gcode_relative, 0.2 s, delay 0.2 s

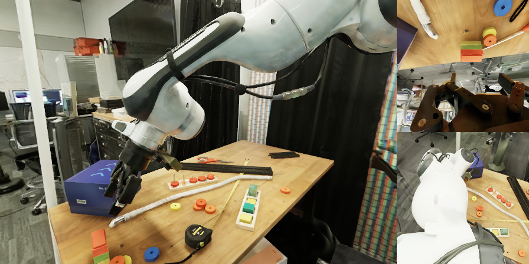R 587 349 140, 12 54 -83, -98 22 0, 82. Camera 127 471 426, 71 -66 -24, -68 -73 -3

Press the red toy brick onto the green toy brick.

M2
